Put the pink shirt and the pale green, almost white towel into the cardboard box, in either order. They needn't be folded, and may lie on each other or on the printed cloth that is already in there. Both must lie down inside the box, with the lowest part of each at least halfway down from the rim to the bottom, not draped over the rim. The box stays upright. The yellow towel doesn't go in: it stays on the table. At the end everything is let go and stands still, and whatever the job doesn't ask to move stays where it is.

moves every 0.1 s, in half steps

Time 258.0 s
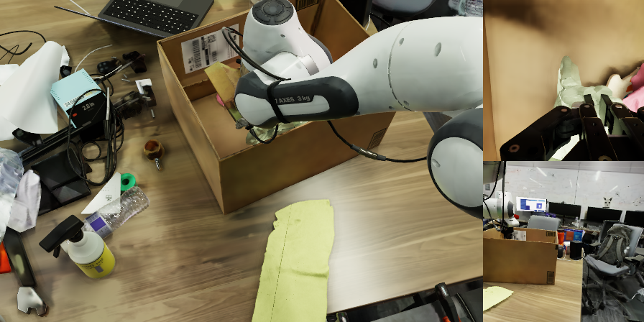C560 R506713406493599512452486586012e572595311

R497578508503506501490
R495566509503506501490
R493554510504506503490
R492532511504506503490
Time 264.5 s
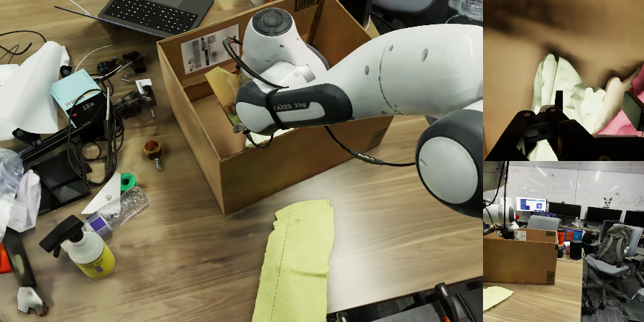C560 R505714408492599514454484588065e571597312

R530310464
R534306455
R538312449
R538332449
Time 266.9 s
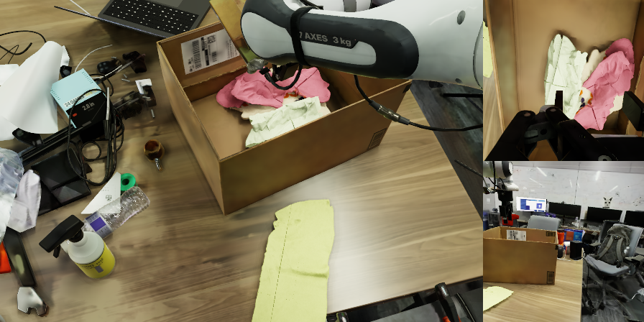C560 R511666401493599514454485587065e578575292

R497504504
R497504504
R497502504
hold
hold
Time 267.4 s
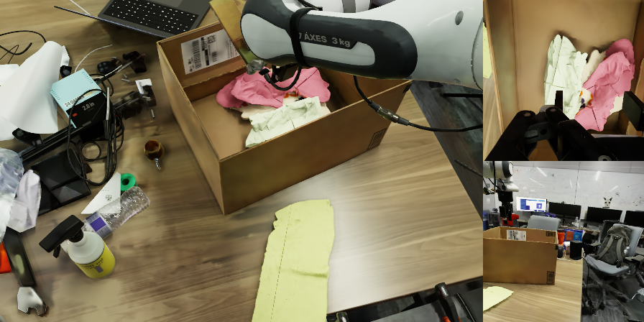C560 R511666401493599514454484587065e578575292

hold
R499498503
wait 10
R495498494501490497500
R488496488503482496500
R475494474506458493505
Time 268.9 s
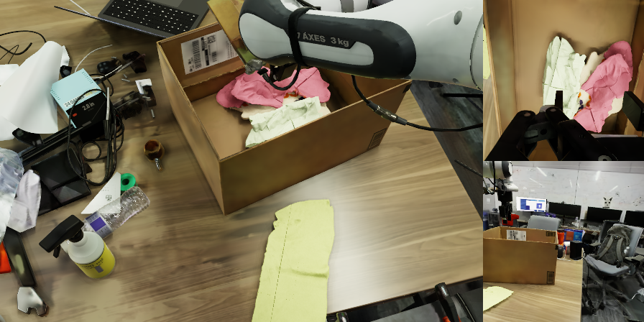C560 R509666401492599514451484586066e578575292

R465492463508440489505
R461492454510424489507
R459490446513414485500
R464490442515410484508
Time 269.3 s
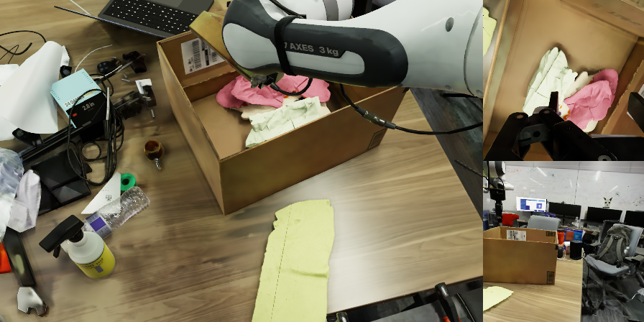C560 R500665395490599514424484563075e577575291

R468490440517408483500
R470490439517408483507
R472490440517408483500
R472492440517408483507
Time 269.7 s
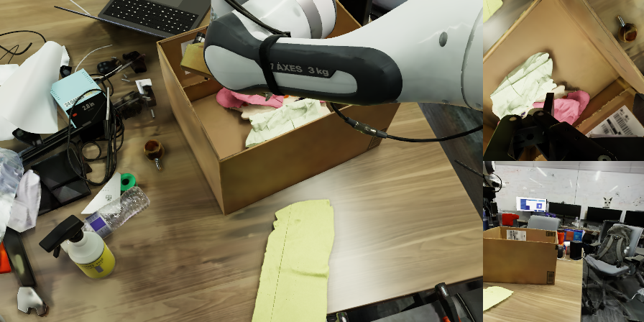C560 R491664387489598515404486524083e576574289

R473494442517406485500
R471496443517406485500
R470498445519408484500
R466500445520408482500
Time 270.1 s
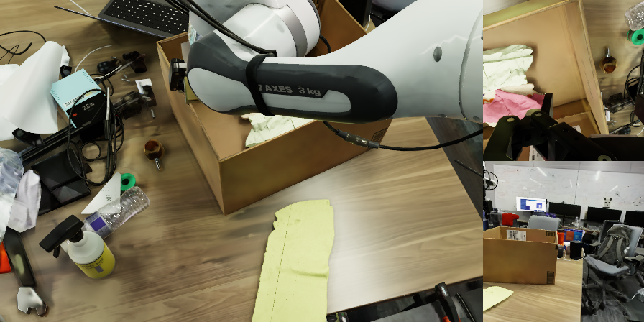C560 R482663379487598515403491478086e575573287

R463502444520408482500
R459504444520408482500
R453506447521406484500
R450508448521406484500
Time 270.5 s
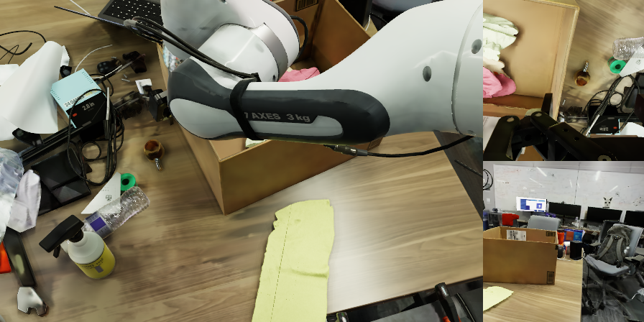C560 R473662371487598517421500438086e574572286

R445512448521406484500
R441518450521406484500
R440520451519406484500
R440526457519408484500e478510504
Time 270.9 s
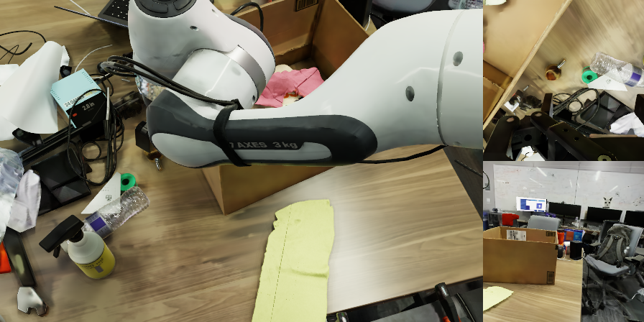C560 R464664362485597518456510411086e572573286

R441528463519408484500e476514509
R444530469520408486500
R445534477520406486500
R435562479524408489500
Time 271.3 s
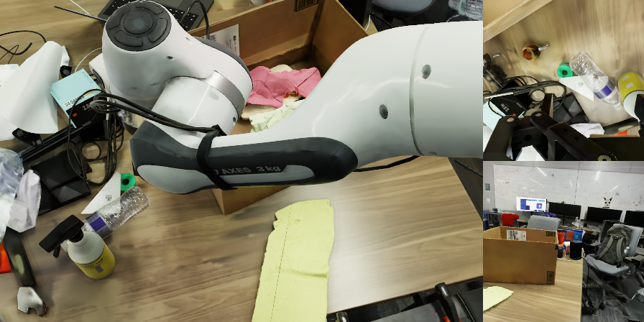C560 R455669356484597519499519402086e568576289

R422588479525408493500
R420628484525412497500
R424656489526416499500
R437672503523428502500
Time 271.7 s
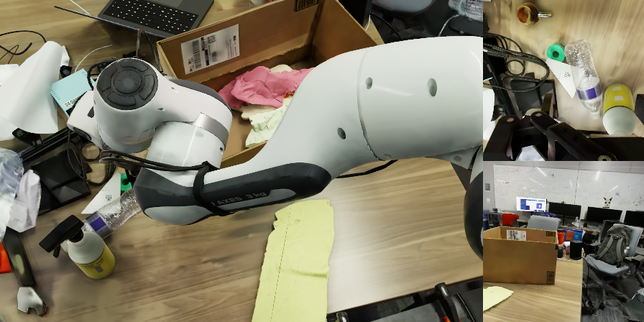C560 R445686353477595522538529412086e563584296

R449678513521438501500
R459664521514458502500
R463644528512472501500
R467602529510482502500e448572522
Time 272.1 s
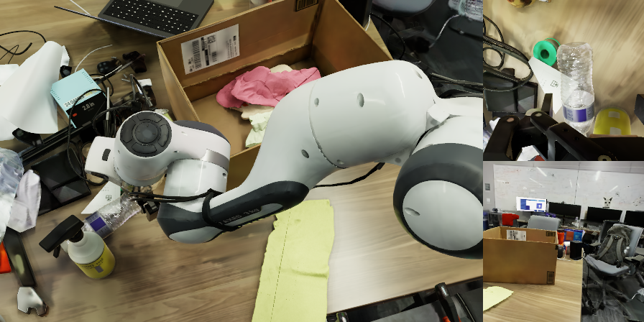C560 R441713354473594521552533421086e556598305

R470568525510486502500
R474530519509488500500
R479506512509490500500
R485492509507490501500
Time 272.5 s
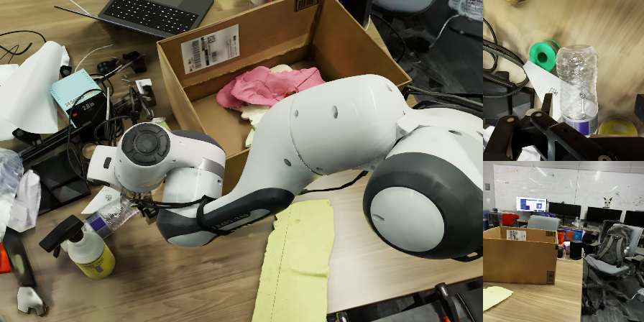C560 R438720356472594521553533422086e552604307

R491490509507492501500
R494494507506492499500
R497496504506492499500
R497498504506492499500
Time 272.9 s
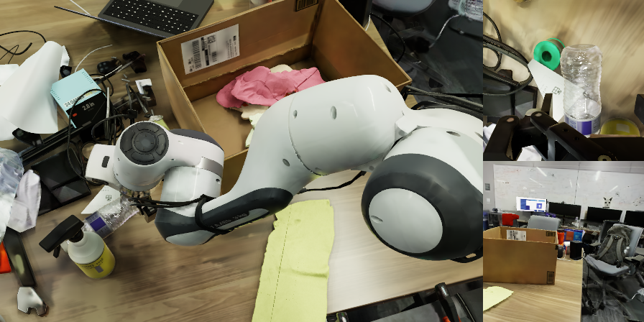C560 R438719357472593522555535424086e552604306

R498498501504494500500
hold
R501496502
R503496501
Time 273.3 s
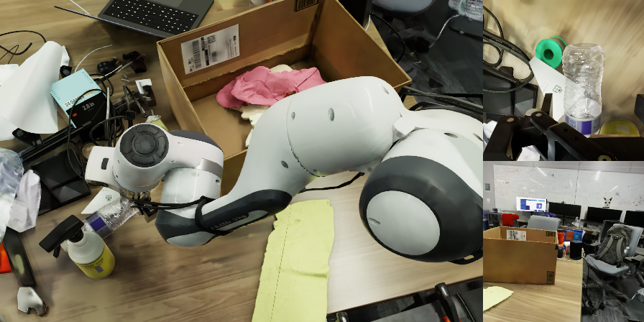C560 R437719357471593523556536426086e551604306

R503496501
R503496501
R502496499
R502496499
R504498498
hold
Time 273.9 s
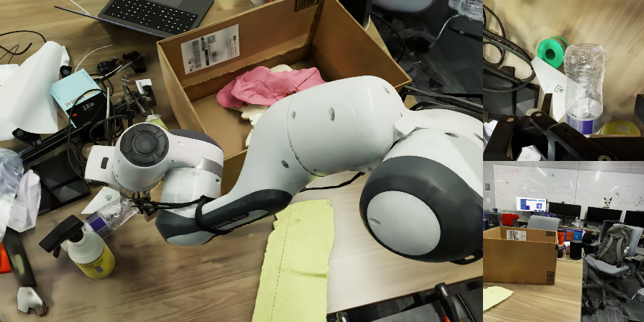C560 R437719357471593523556536426086e551604306

R504500498
R504500498
R503516501501502497500
R503530505502502495500
R498564514507502490500
R491594519509502487500
R481608525507504490500
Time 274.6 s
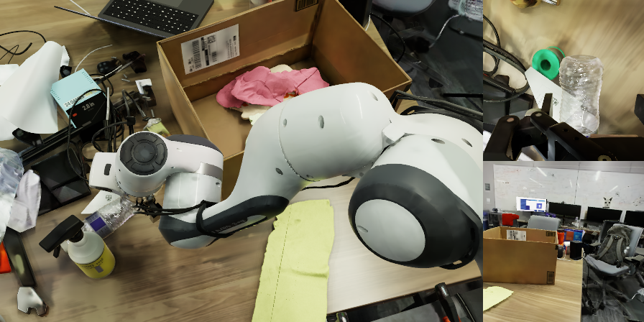C560 R439726359475593526559536428086e548607306

R471612527504504494500
R467598529501506497500
R468582530500506500500
R471566527501506502500
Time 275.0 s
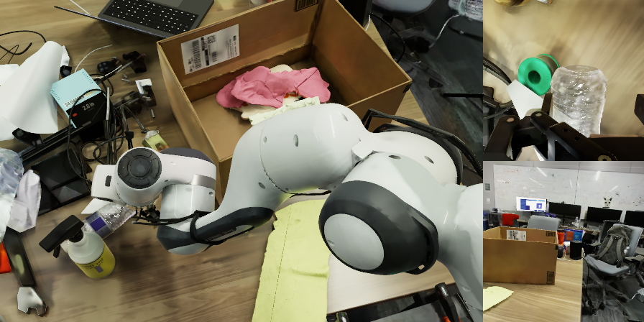C560 R437738361477593527560536428086e543617307

R474556525
R478540519
R482528513
R485520509500504500460
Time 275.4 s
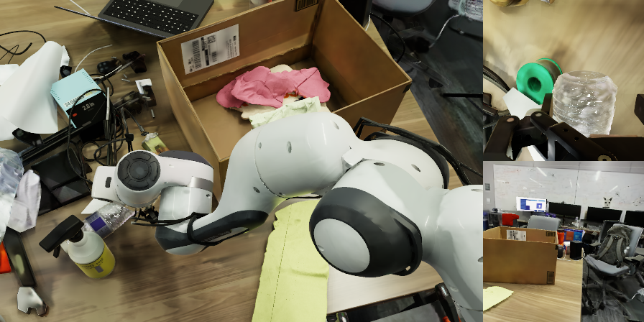C560 R435742363477593528559536428084e542622307

R487516506500504500460
R489516505500504500460
R493518503499504498460
R495518503499504498460
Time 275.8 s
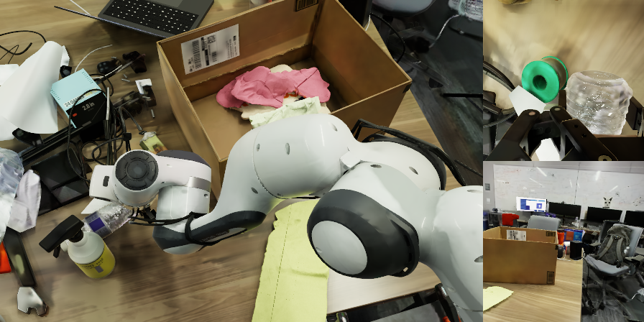C560 R434742364476593528559537428059e541623307

R498518501499502498460
R504518498497502499460
R505518496497502499460
R506518495
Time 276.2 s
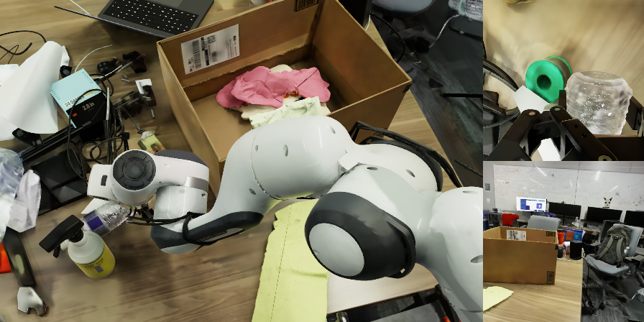C560 R433742364476593529558537428059e540624307

R508518494
R508518494
R508518494
R508518494
R508518494
R510518493
R510518493
R510518493
R510516493
R510516493
R510518493
R510518493
R510516493
R510516493
R510516493
R509518491
R506508495
R503500496500500500490
R506496493497506499490
R507492490496510497490
R510492484493518494490
R514492478490522493490
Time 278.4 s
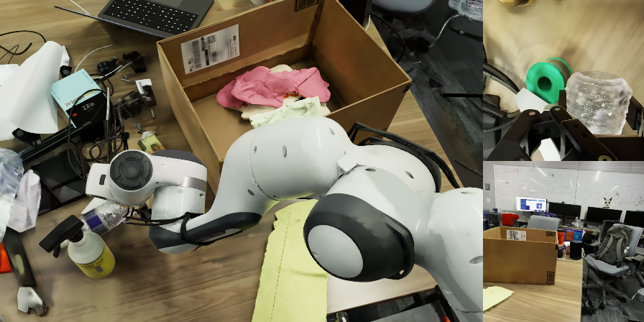C560 R433742365478593530556537425059e540624306

R518492472488526492490
R522492466483528492490
R524492462483528492490
R525492460481528493490
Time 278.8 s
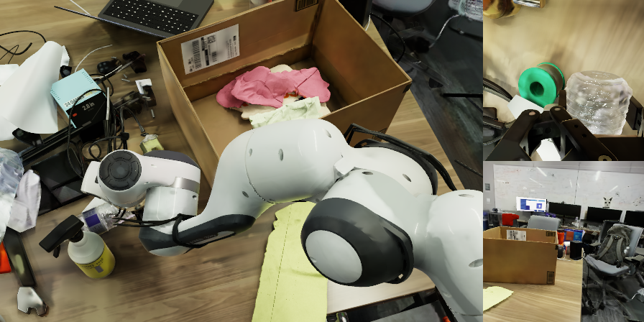C560 R434742363484595528547532418059e539624305

R525492460481528493490
R524492458481528491490
R522492457481528491490
R522492457481528493490
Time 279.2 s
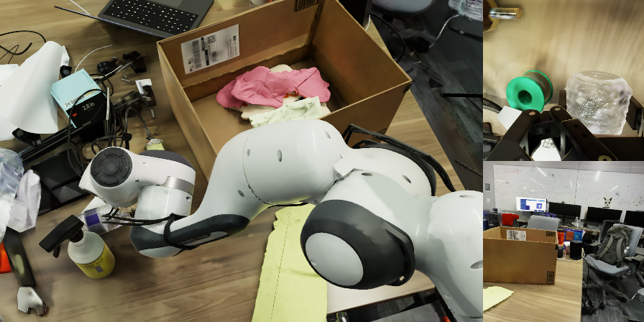C560 R436742359491597524536526410059e538623304

R521492455481528493490
R521492455480528494490
R520492453480528494490
R518492454480528494490
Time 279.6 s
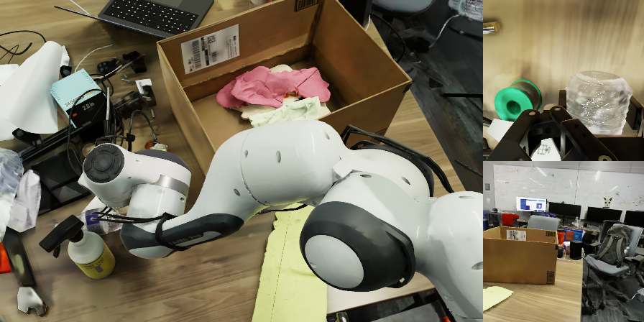C560 R437742356495598519525519405059e538622304

R516492455480528496490
R516494453479528497490
R514494454479528497490
R514496454479528497490
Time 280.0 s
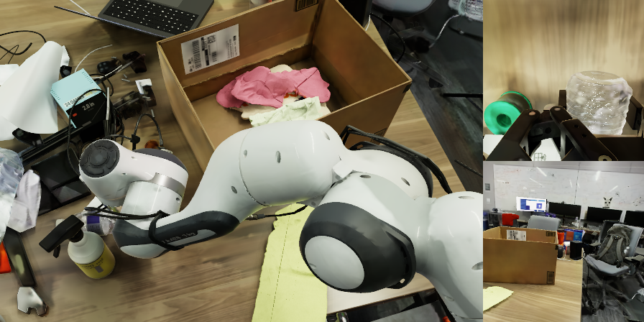C560 R439742353499599512512512402059e537622303

R511498457481524498490
R508500461482522499490
R506500466485514500490
R506500471487510500490
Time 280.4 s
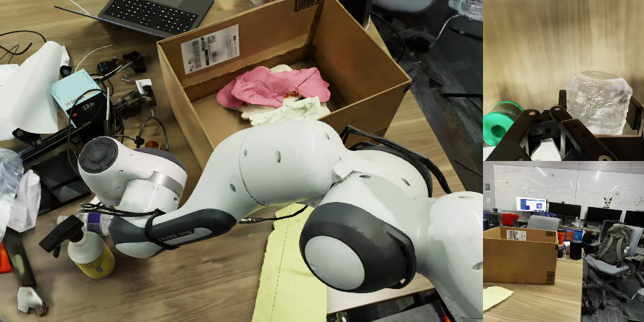C560 R439742351500600509504509400059e537622303

R505500473488506499490
R505500473488504499490
R504500476489504501490
R504500476489504501490
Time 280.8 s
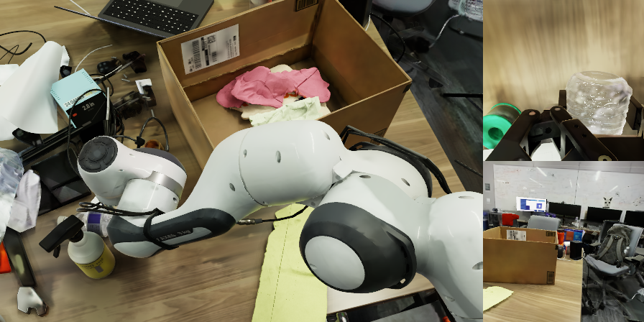C560 R439742349501600507502507400059e537622303

R504498480491502500490
R505498487
R504498494
R504498498
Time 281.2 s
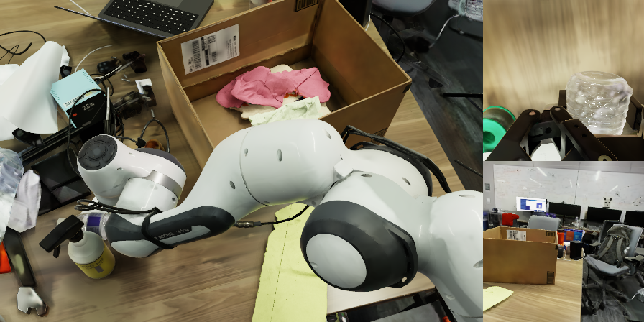C560 R439742347501600504501504400059e538622304

R504498500
hold
hold
hold
hold
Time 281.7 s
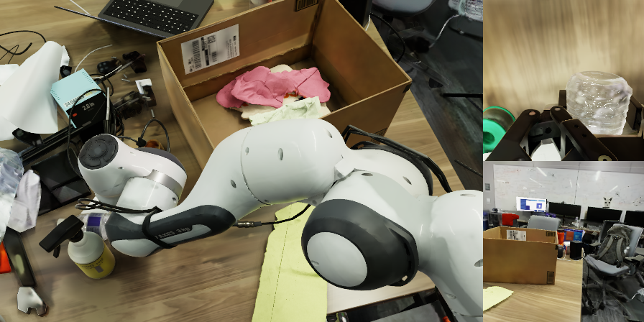C560 R439742347501600503501503400059e538622304

hold
hold
hold
hold
hold
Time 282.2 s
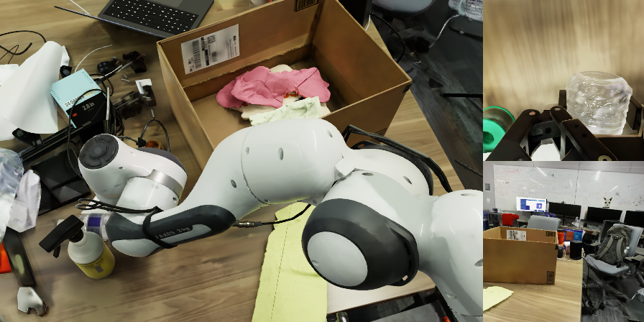C560 R440742347501600503502503400059e538622304

hold
hold
hold
hold
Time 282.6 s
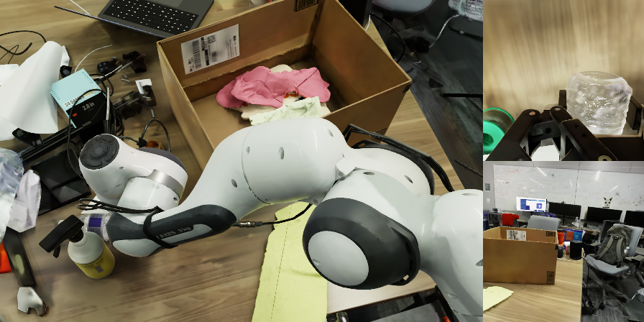C560 R440742347501600503502503400059e538622304

hold
R496498502
R497502504
R495504504
R496506506
R496508506
R496508506
R496508506
R496508506503500501520
R496508506503500501520
R496508506503500501520
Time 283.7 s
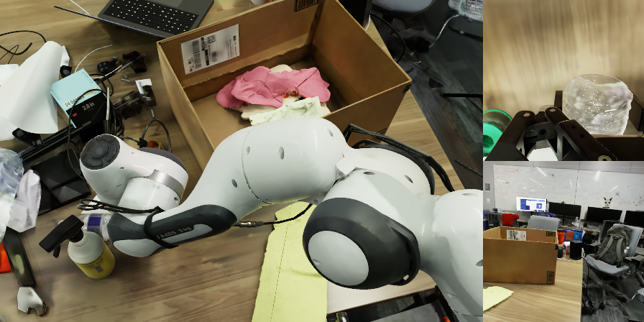C560 R441742347501600503502503400071e538622304

R494506505501500502512
R490502502
R490500502
R490498502
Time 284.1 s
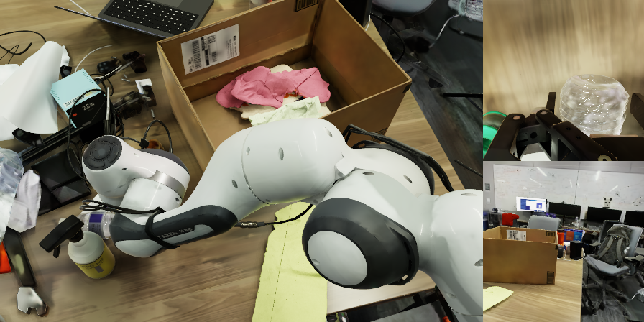C560 R441743347501600503502503400079e538622304

R492498502
R493498503
R495498503
R496500502
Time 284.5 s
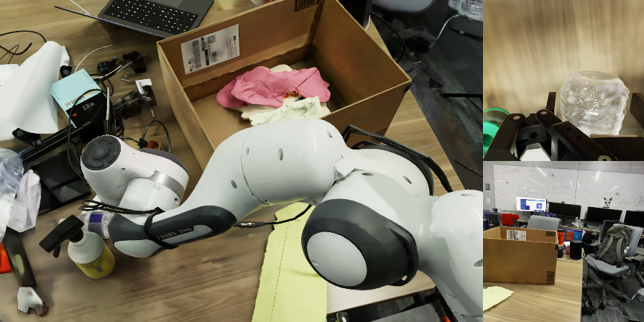C560 R440743348500600504502504400079e538622304

hold
hold
hold
hold
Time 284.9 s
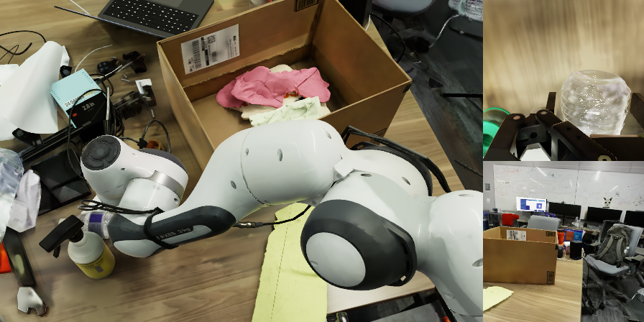C560 R440743348500600504502504400079e538623304

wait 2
R502482499
R502466499
R504434498
R507406497
R515382491
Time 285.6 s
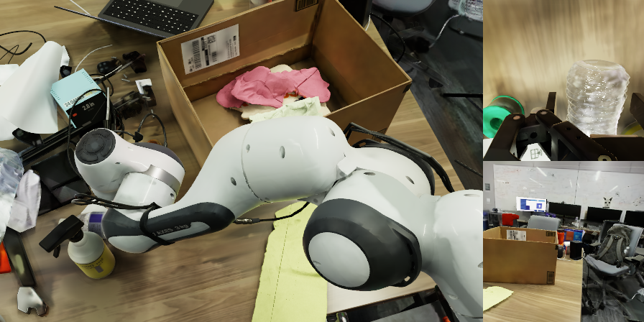C560 R437736349499600505502505400079e538620303

R523368487
R535360481
R546358476
R552362474
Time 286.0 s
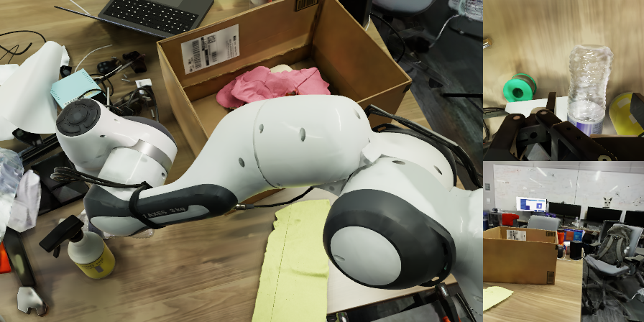C560 R437716349498600505501505400079e542610301

R555368470
R551398472
R547426474
R543460478
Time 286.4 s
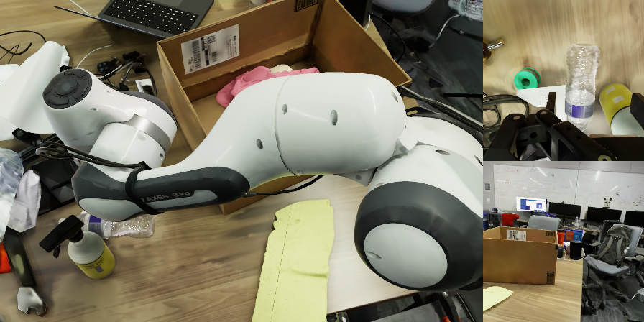C560 R439701348499600505501505400079e546600299

R537484480
R534496482
R532498483
R527496487
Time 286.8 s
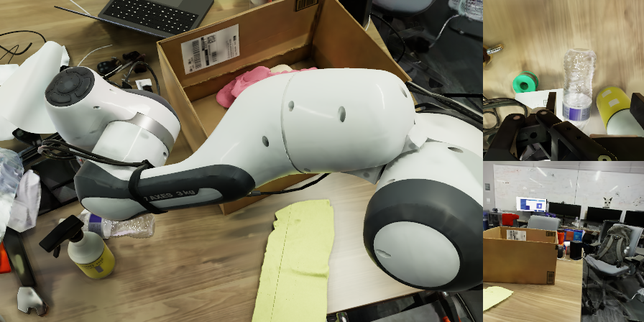C560 R442700347500600504501504400079e548598299

R521496488
R511498490
R504500494
hold
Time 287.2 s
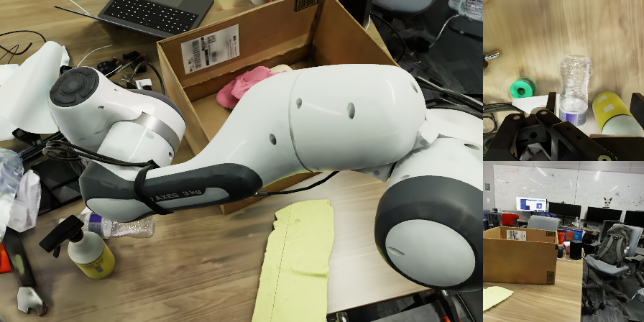C560 R444699345501600503502503400079e549596298

R496502500
R495502503
R495502503
R495502503
R495502504
R495502504
R495502503
R495502503
R495502504
R495502503
R495502503
R495502503
R495502503
R495502503
R495502504
R496502502
R496502502
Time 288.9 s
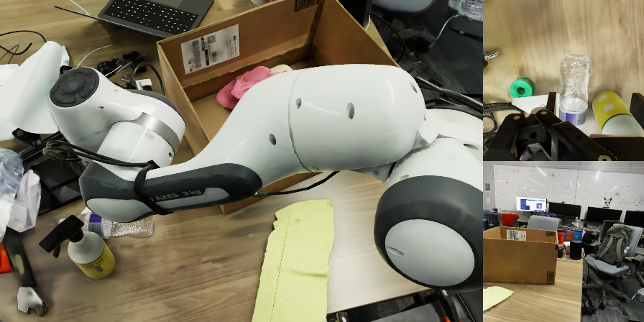C560 R444699346500600503502503400079e549596298

hold
hold
hold
hold
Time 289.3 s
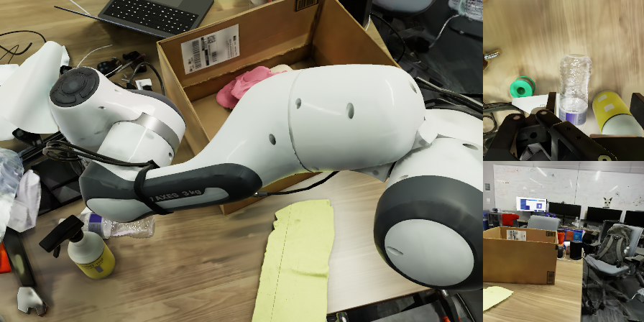C560 R444699346500600503502503400079e549596298

done
